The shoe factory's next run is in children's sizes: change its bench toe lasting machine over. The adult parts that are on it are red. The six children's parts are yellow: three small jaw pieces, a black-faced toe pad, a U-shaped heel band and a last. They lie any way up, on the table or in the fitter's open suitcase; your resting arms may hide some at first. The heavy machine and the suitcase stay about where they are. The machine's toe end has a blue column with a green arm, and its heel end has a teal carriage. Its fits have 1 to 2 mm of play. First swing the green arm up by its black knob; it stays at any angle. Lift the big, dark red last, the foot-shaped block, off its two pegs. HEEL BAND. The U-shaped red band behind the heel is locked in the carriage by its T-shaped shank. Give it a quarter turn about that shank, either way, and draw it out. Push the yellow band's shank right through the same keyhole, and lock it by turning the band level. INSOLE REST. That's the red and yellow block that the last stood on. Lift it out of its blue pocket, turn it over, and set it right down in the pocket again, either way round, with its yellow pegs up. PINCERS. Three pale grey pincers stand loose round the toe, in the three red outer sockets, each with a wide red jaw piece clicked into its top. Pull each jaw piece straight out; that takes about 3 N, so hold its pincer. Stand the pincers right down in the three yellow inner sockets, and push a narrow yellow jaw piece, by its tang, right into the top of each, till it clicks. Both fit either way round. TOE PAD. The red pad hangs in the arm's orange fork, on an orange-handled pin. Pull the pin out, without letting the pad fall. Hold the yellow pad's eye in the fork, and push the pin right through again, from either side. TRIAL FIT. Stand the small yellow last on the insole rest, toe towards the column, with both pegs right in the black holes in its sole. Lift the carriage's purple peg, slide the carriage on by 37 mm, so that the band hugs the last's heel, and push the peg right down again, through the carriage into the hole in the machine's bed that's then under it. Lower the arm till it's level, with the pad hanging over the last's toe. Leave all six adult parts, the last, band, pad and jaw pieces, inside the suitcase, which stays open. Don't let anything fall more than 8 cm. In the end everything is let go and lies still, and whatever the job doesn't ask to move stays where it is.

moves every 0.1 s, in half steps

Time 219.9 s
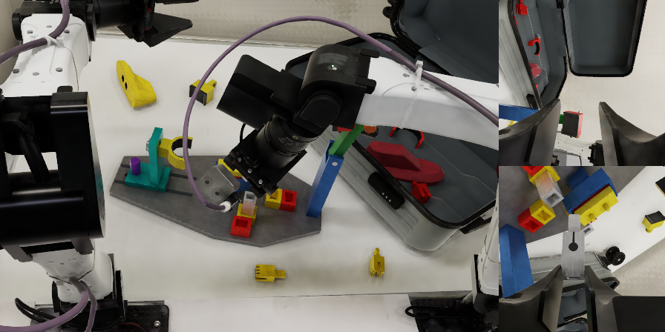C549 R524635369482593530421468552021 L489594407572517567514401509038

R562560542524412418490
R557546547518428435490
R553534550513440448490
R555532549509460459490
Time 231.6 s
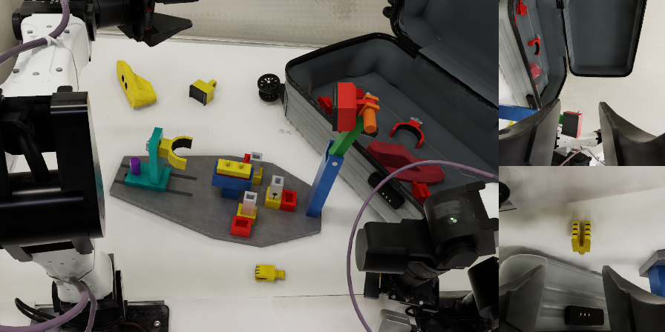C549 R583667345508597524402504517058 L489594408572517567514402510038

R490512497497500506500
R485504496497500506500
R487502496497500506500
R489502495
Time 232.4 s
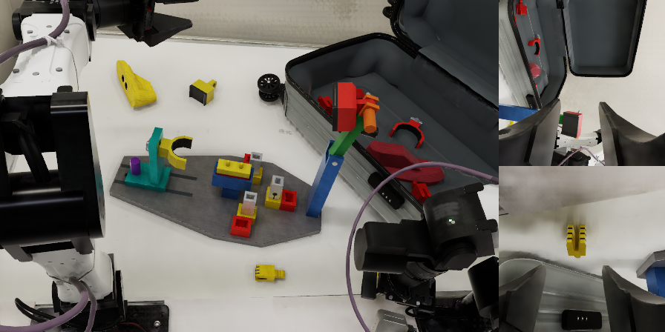C549 R581668345505597524401501517058 L489594408572517567514401510038

hold
hold
hold
hold
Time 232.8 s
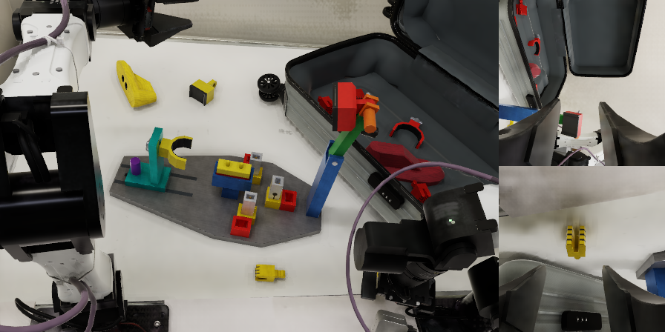C549 R581668344505597523401501517058 L489594408572517567514401510038

hold
R490510501499498504500
R480522501499496508500
R482534504499498508490
R489544508499498504490
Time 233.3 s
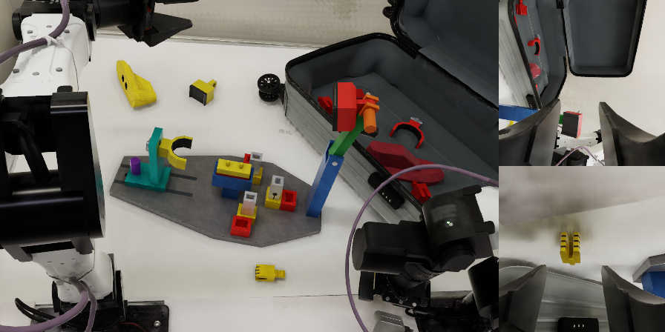C549 R580670345502597523401499516052 L489594408572517567514401510038

R499542508500500498486
R507538507499500496493
R504524503500500498495
R503514504
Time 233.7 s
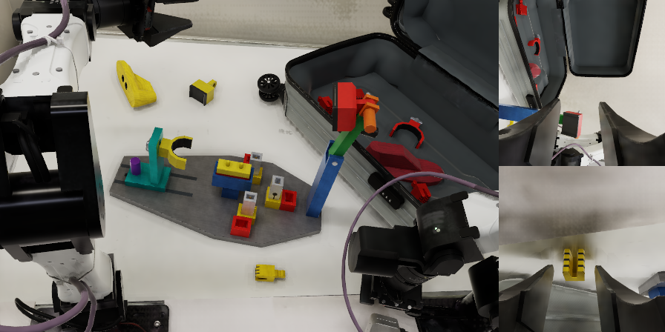C549 R581675346504597522401500517042 L489594408572517567514401510038

R498508502
R498506500
R502506500
R502506500
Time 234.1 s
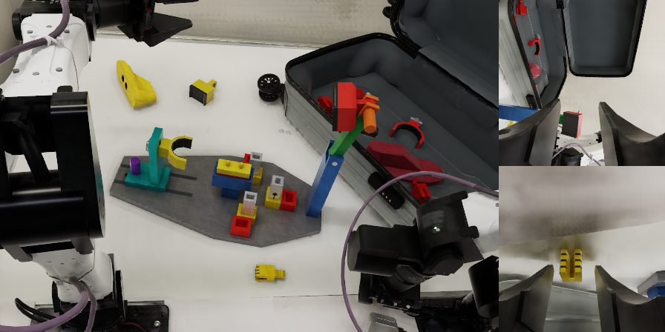C549 R580676346503597522401499517042 L489594408572517567514401510038

R504506499
R502504500
R502502500500500498460
R500500500500500500460
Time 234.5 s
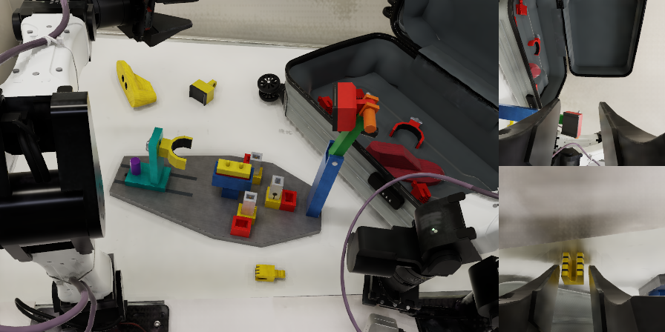C549 R581676346504597522401501517025 L489594408572517567514401510038

R500498500500500500471
R500498500500500500481
R500498500500500500481
R500498500500500500481
R506474499500500498490
R512448498501500494490
R514426498
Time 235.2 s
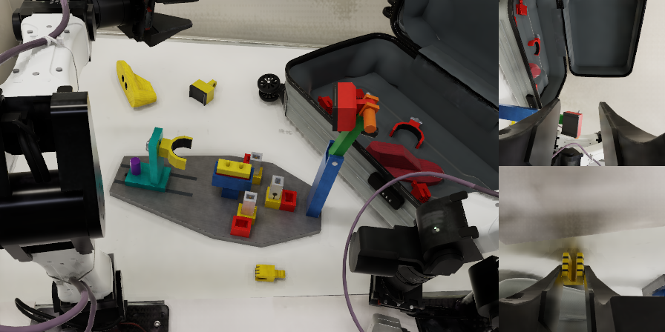C549 R582675346506597522401503517020 L489594408572517567514401510038

R506410499
R498410502503516508490
R496416503504530514490
R483430506511554521490
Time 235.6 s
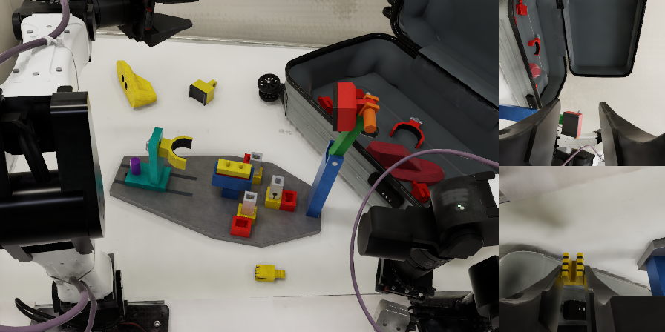C549 R581663346503597522402498522020 L489594408572517567514401510038

R465438507518572530490
R443446514528594543490
R426448522539608553490
R423452526548614560490
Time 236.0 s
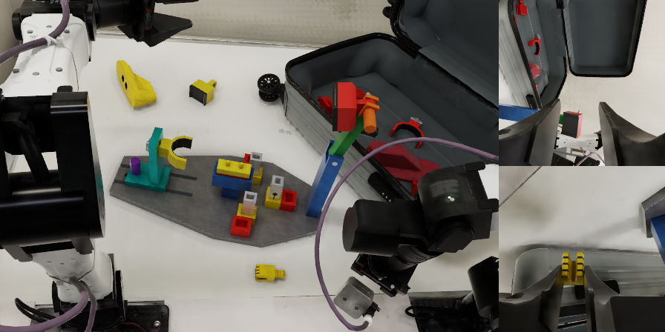C549 R575657347501595532419482556020 L489594408572517567514401510038

R421452529555616567490
R421456529560612573490
R421456529563608578490
R417458529564604588490
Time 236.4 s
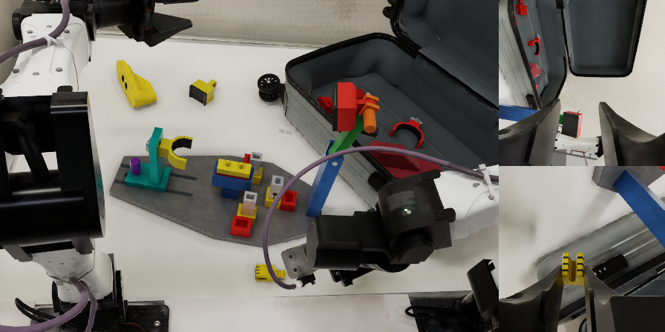C549 R567655349500586551455454577020 L489594408572517567514401510038

R415458529567598596490
R407456532567592608490
R403454533567586614490
R399450544567582624490
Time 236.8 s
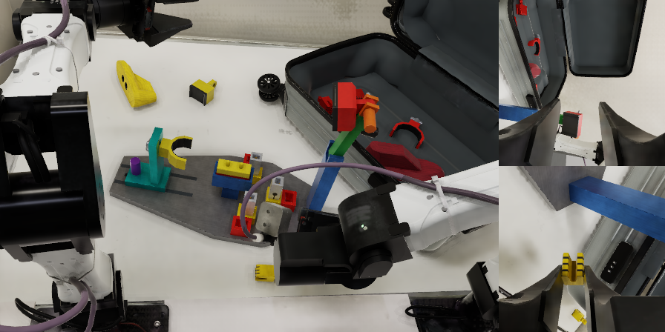C549 R556653352499566575518426565020 L489594408572517567514401510038

R396446552566580631490
R395440562562574637490
R396434570561570639490
R408430581554566636490
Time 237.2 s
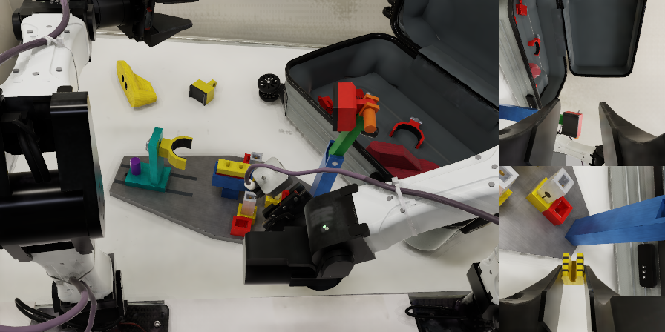C549 R543651358498546589573440532020 L489594408572517567514401510038

R419426587551560630490
R437428587543552615490
R448428583540546602490
R460434576533540584490
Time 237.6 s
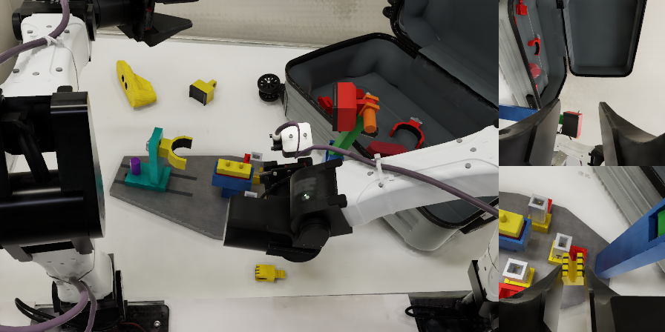C549 R537647368504535594597475506020 L489594408572517567514401510038

R467438571530534573490
R481462557527524549490
R492482543522518529490
R495494527520510514490
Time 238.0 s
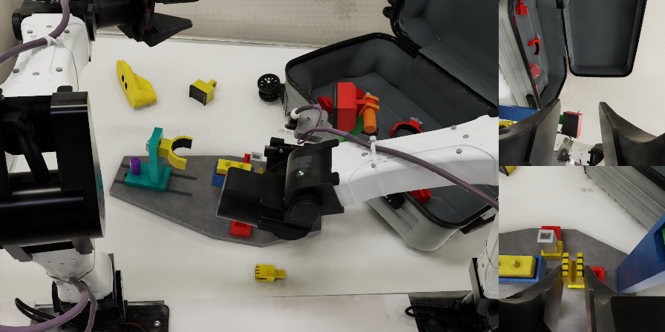C549 R534645376509531595600499491020 L489594408572517567514401510038

R500506518518506502490
R500496514518504500490
R502488514518502500490
R502480514518502502490
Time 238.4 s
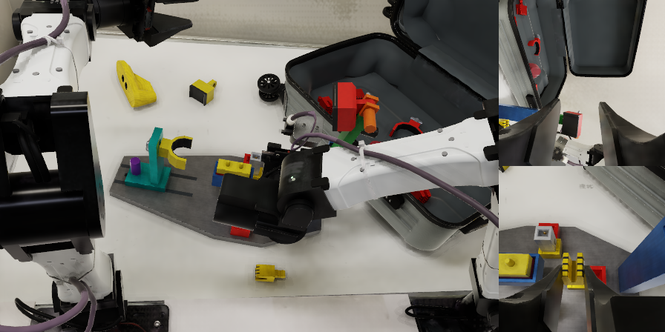C549 R534648376510531595599499489020 L489594408572517567514401510038

R502478514516502502490
R502478512516502502490
R503478510514502502490
R503478510514502502490
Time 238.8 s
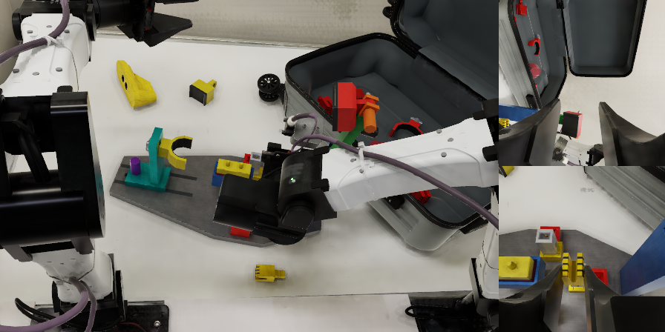C549 R534648377510528595599500489020 L489594408572517567514401510038

R503480508512502500490
R503484506508502501490
R501488504
R500492502
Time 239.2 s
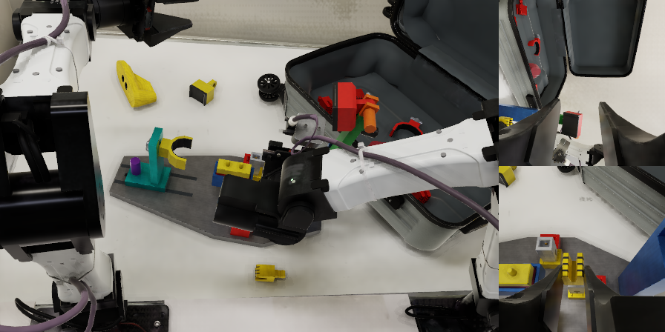C549 R534646378511524596599500489020 L489594408572517567514401510038

R500494500
hold
hold
hold
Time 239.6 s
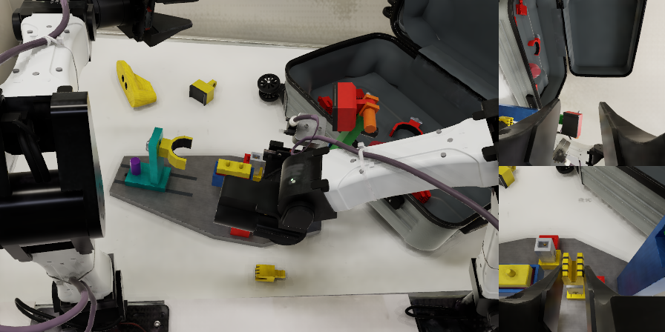C549 R535646378511524597599499488020 L489594408572517567514401510038

R496498501
R496496501
R496498501
R494498499
R494498499
R496498499
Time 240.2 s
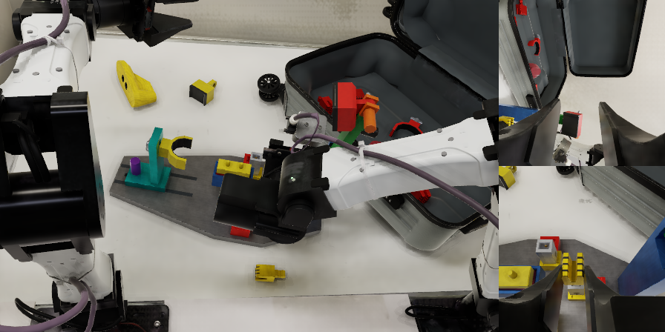C549 R534645378511524597599500488020 L489594408572517567514401510038

hold
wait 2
R502508502
R503514506500502500490
R503514506
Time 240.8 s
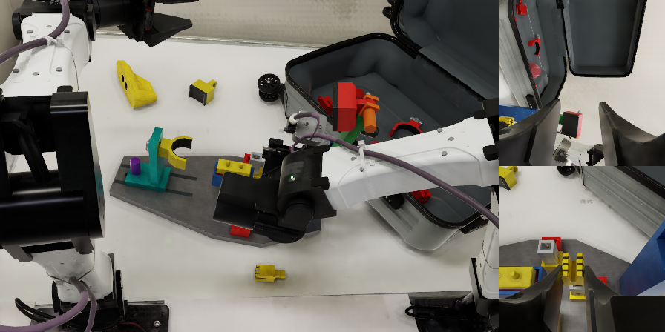C549 R534645378511524597599501488020 L489594408572517567514401510038

R503514504
R502514502
R502514502
R502514502
R502514502
R502518500
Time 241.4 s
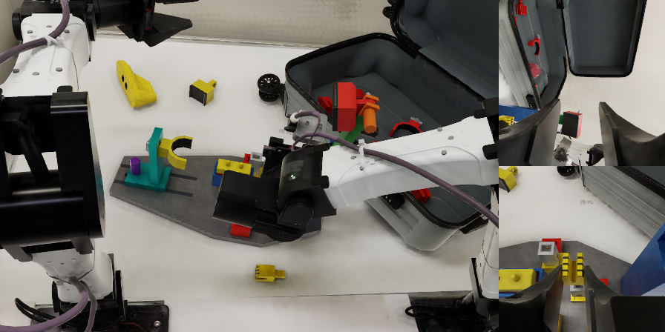C549 R534645379512523596599502487020 L489594408572517567514401510038

R502522500
R504526499
R506528499
R506524499
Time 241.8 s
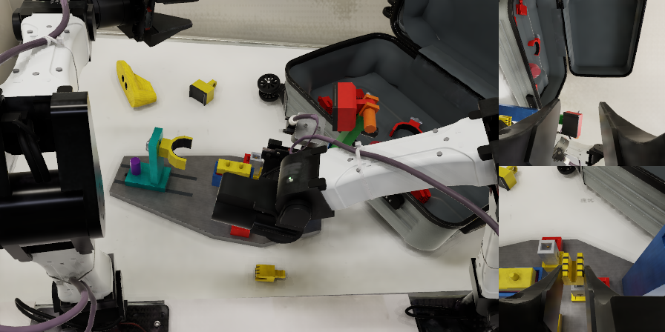C549 R534647379512523596599502487020 L489594408572517567514401510038

R506520499
R506516499
R506516499
R506516499
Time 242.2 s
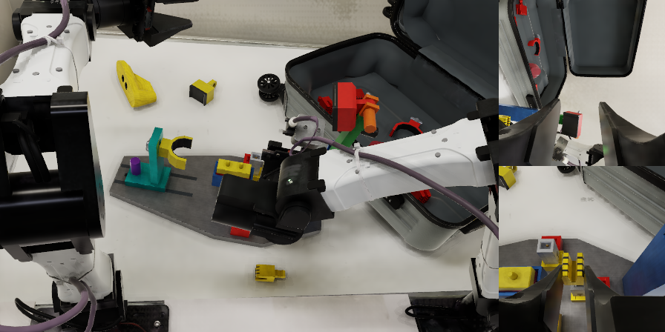C549 R534648379512523596599502487020 L489594408572517567514401510038

R506514499
R504508499
hold
hold
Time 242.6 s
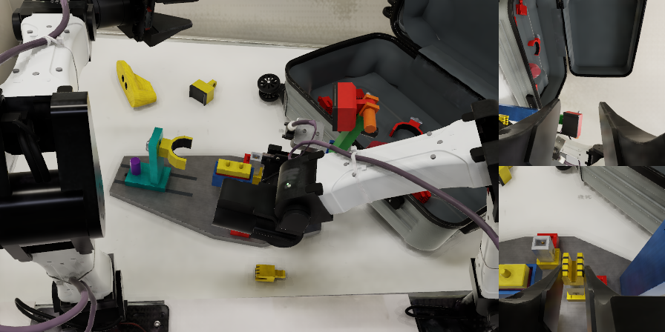C549 R535649379512524596599500487020 L489594408572517567514401510038

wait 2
R496508501500500502490
R494516501501500504490
R496524501500500502490
R500530500500500498490
R503536496494500497490
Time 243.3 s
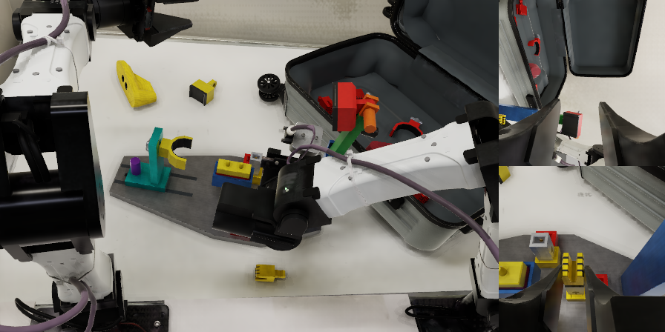C549 R535651379512523597599500487020 L489594408572517567514401510038

R505542491487500496490
R507550489483500494490
R506554485481500494490
R504544487481500494490
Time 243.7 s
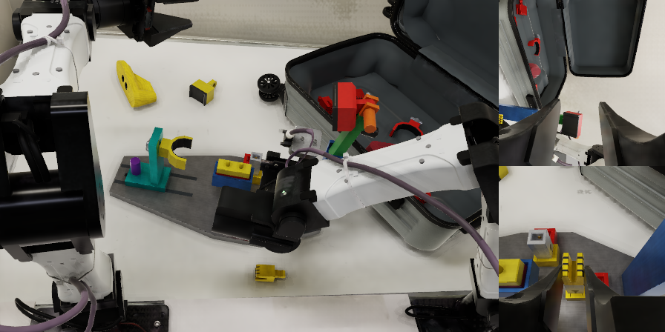C549 R535653379513523596599501487020 L489594408572517567514401510038

R504544487481500494490
R503530492487500496490
R501518496492500497490
R500510498496500499490
R498502500498500500490
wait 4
R498500500498500498525
R500500500498500498525
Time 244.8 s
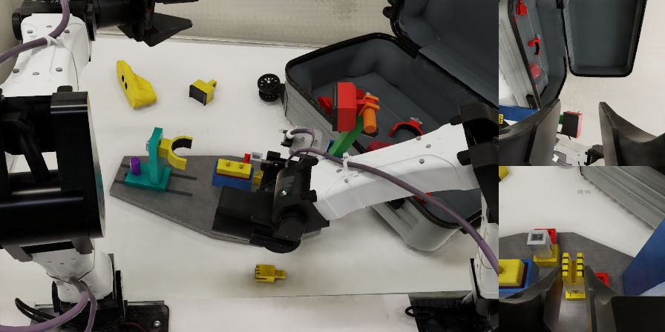C549 R535653379513523596599501487020 L489594408572517567514401510038

R500490488498500498524
R499482478
R498478468497498496500
R495478462
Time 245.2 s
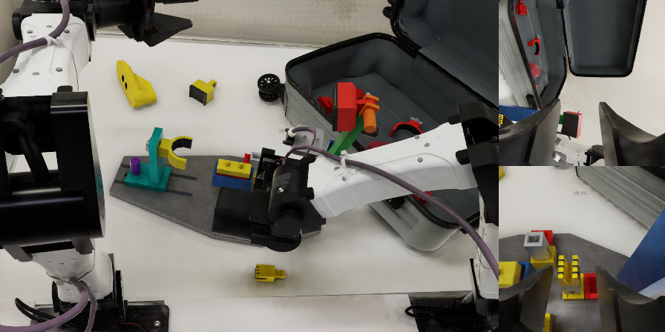C549 R536652378514523596599500485044 L489594408572517567514401510038

R496480454
R496484454
R500484454497500494500
R504484453495500493500
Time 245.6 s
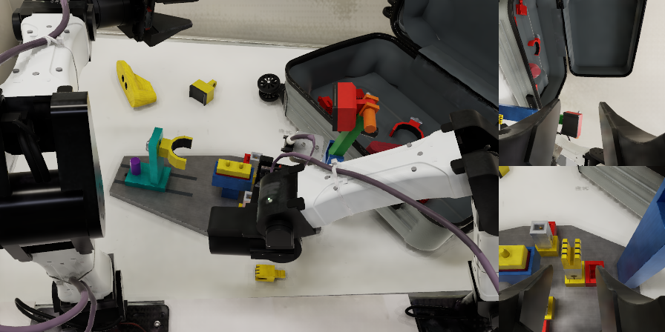C549 R534651373514524596599500486044 L489594408572517567514401510038

R515488446485502482500
R528490438476502471500
R545484430455498451500
R561480423437494436500
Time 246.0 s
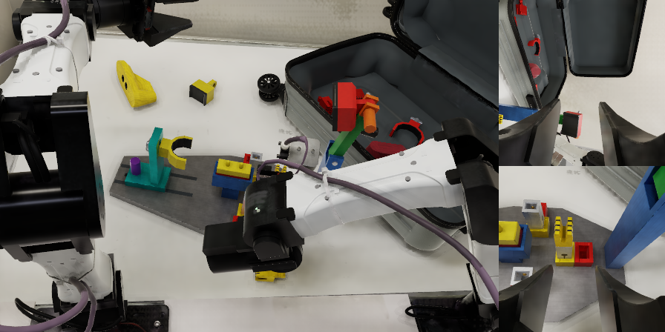C549 R537651366518532593598486486044 L489594408572517567514401510038

R574478418413482423500
R579470413397472421500
R563460413390454434500
R543458416388440448500
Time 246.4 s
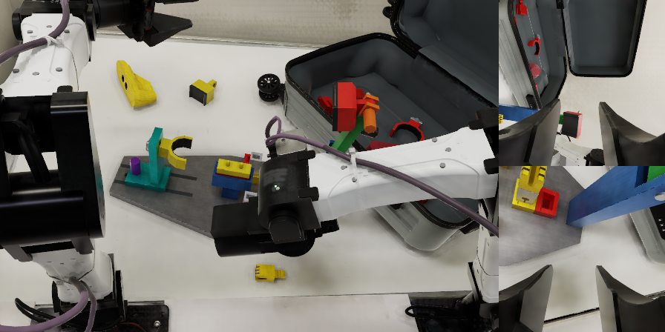C549 R546650355525562574588453510044 L489594408572517567514401510038

R534468423392426458500
R526478424393414466500
R509478428401398481500
R497476430406388494500
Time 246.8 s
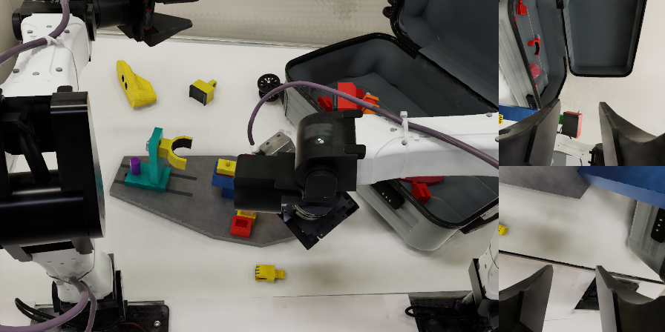C549 R549647347517588545567457560044 L489594408572517567514401510038

R478480438418380509500
R460482445428376522500
R444498457444384532500
R433508464457394538500
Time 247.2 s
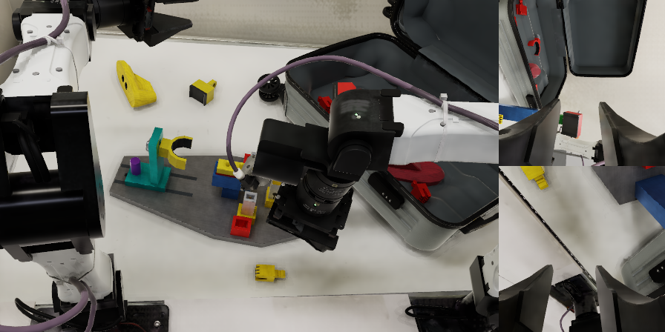C549 R546646342497599516529485595044 L489594408572517567514401510038

R428538473468418536500
R427560479476436533500
R439570484483460526500
R450574486488476518500
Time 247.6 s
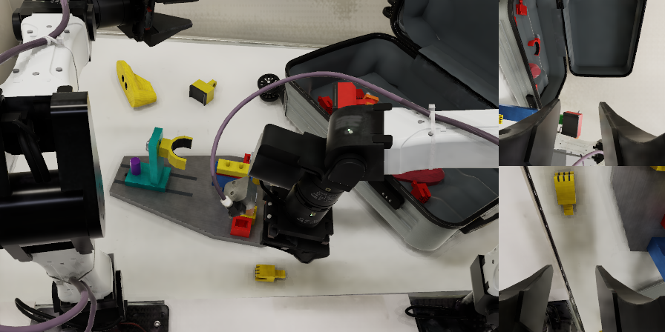C549 R541654341485599504505496600044 L489594408572517567514401510038

R462570487491488511500
R470564486493494507500
R482550484493496505500
R488540485492496503500
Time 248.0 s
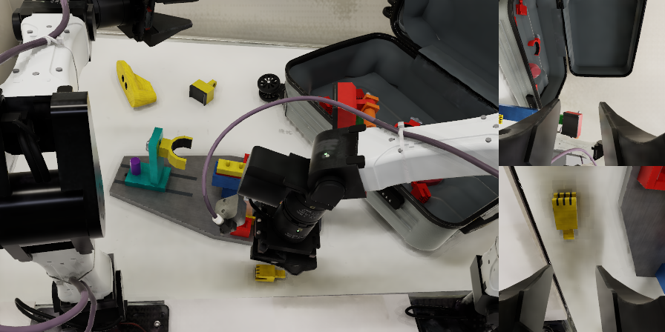C549 R539666341486599503503498600044 L489594408572517567514401510038

R490524485493496505500
R490512485493496505500
R490504483493496505500
R490500483493496505500
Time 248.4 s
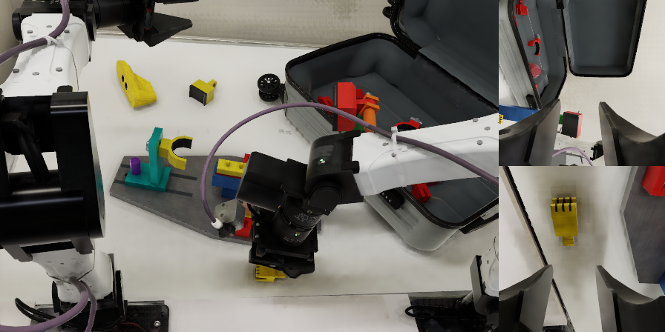C549 R539668341486599503503498600044 L489594408572517567514401510038

R490500485493496505500
R492500485493496505500
R492500487495496505500
R494500489
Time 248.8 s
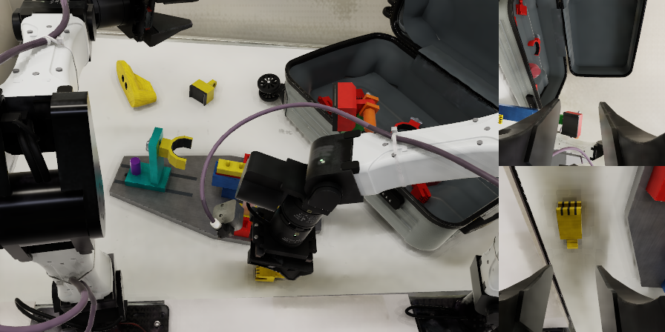C549 R538668341484599500502500600044 L489594408572517567514401510038

R499500494
hold
hold
hold
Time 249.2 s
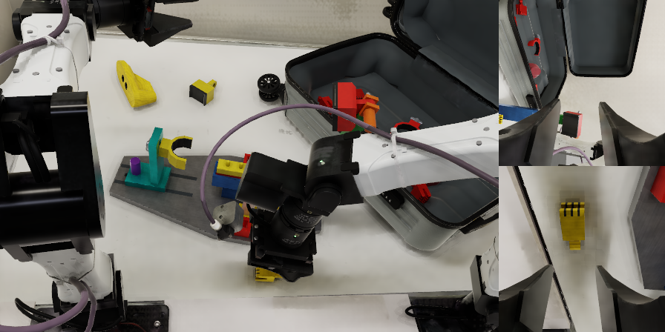C549 R538668340484599499502501600044 L489594408572517567514401510038

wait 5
R490506503504492503500
R478514505507486505500
R478526505505488505496
R480538505504492503500
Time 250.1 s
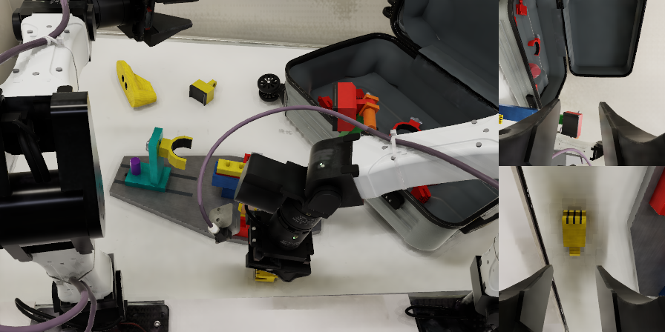C549 R536669340481598499497500600044 L489594408572517567514401510038

R492546503502496498491
R500548502501498492493
R502534500501504494495
R500522500499508496500
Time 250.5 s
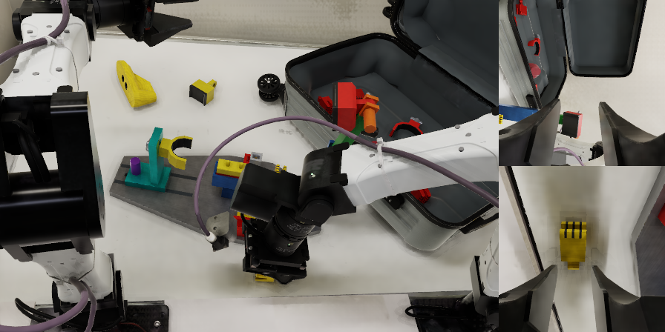C549 R536674340482598499496500600035 L489594408572517567514401510038

R500514500500508498500
R498512500500506498500
R500512500501506496500
R500512500501506496500
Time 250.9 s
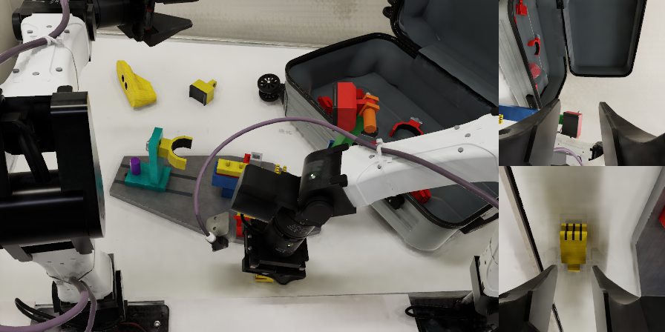C549 R535674340482598499497500600035 L489594408572517567514401510038

R502512500499506496500
R502510502
R500506502500504498466
R498502502502502500466
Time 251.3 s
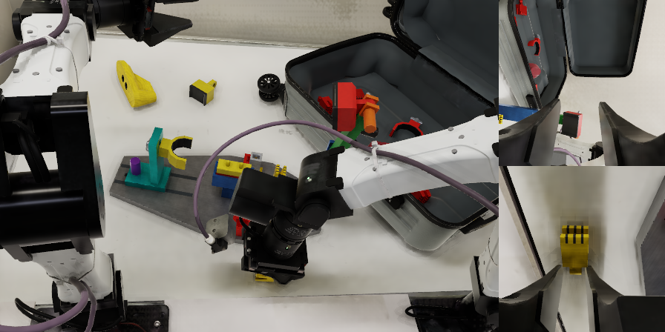C549 R536675340483599499499501600017 L489594408572517567514401510038

R498500502502500500478
R498500502500500500489
R498498502500500500489
R498498500500500500489
R504468499
R510436499499500496490
R512414498
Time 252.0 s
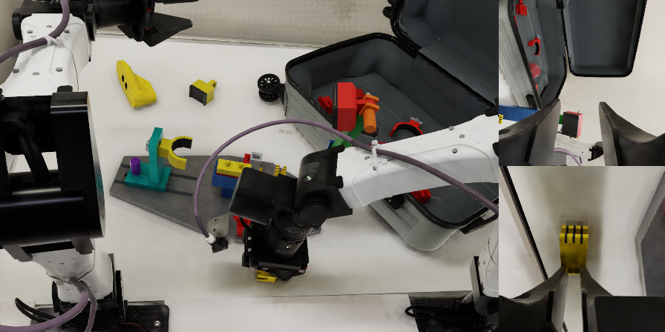C549 R536675339485599499499501600012 L489594408572517567514401510038

R510394499
R500380512505494507490
R495370525508490513490
R468356551516488530490
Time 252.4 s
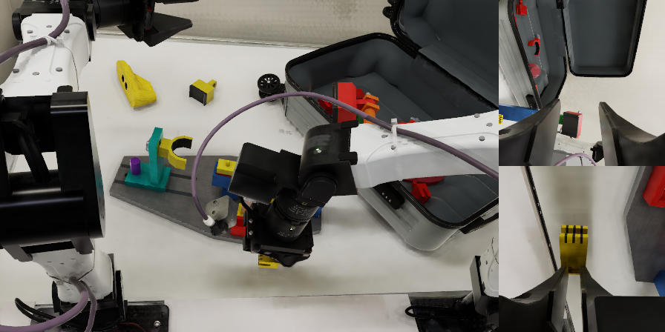C549 R534661340484599500497500600012 L489594408572517567514401510038

R447346572522486542490
R426340600532488556490
R409334619539488565490
R412344629545490565490 L502500502486494498500
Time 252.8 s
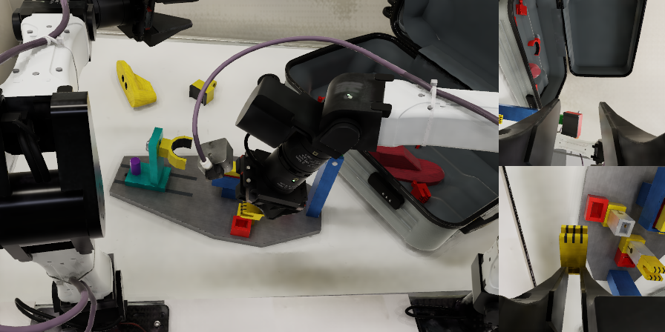C549 R524643353463592509495488599012 L489594408572517567514402510038

R413348635551490562490 L506500503469488494500
R420362642554494557490 L515510490449486493500
R425370649555496553490 L525520477432486489500
R439378651557500549490 L530536456420488490500
